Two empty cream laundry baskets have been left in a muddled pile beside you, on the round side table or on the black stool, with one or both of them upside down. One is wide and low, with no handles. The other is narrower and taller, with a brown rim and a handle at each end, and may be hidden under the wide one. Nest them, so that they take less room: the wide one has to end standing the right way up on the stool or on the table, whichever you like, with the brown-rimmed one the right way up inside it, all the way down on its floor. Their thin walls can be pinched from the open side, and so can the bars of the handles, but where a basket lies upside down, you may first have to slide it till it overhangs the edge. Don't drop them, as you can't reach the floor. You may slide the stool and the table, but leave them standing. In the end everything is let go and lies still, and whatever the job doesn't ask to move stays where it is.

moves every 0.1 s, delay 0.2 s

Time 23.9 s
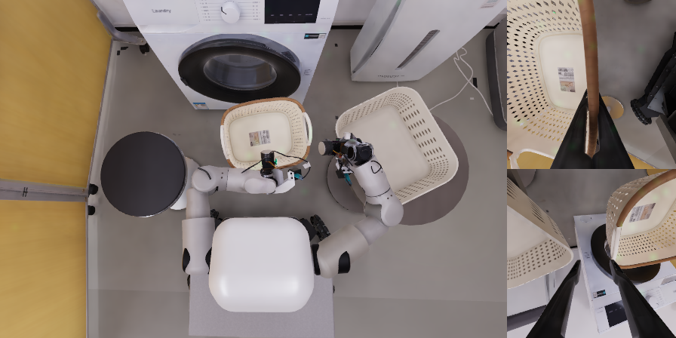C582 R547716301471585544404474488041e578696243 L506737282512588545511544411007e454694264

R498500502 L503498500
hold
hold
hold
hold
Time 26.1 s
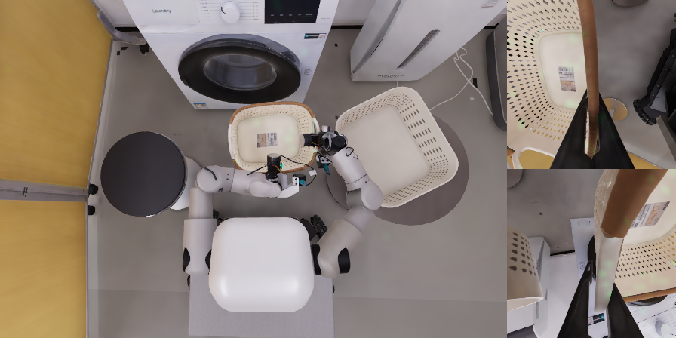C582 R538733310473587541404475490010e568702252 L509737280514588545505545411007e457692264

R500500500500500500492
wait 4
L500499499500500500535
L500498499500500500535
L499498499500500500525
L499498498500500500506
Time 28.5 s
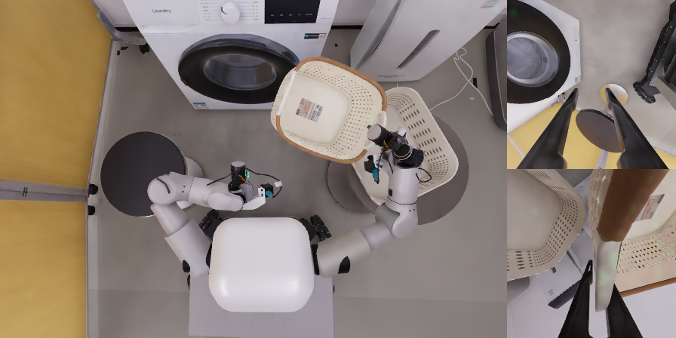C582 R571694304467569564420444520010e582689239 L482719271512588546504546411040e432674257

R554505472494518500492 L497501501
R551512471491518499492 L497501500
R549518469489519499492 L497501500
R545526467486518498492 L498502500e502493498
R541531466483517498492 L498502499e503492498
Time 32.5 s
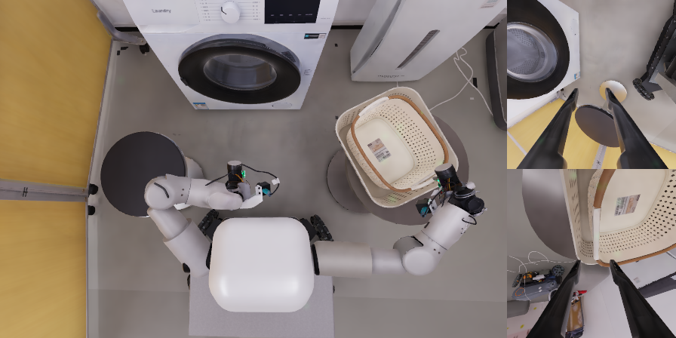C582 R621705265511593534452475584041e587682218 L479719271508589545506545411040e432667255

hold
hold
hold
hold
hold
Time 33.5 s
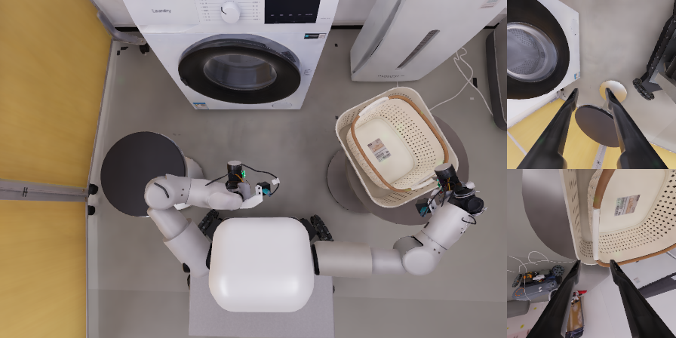C582 R621705265511593534452475584041e587682218 L479719271508589545506545411040e432667255

hold
hold
hold
hold
hold
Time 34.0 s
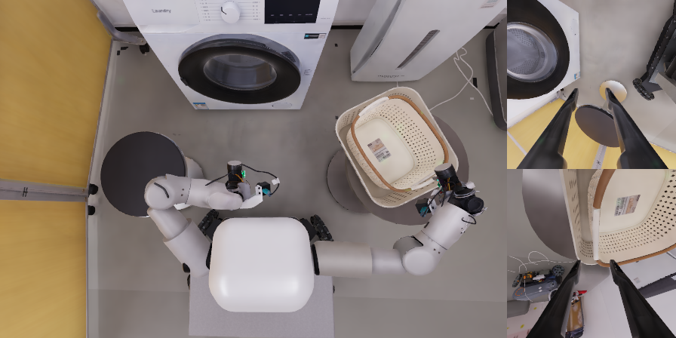C582 R621705265511593534452475584041e587682218 L479719271508589545506545411040e432667255

done
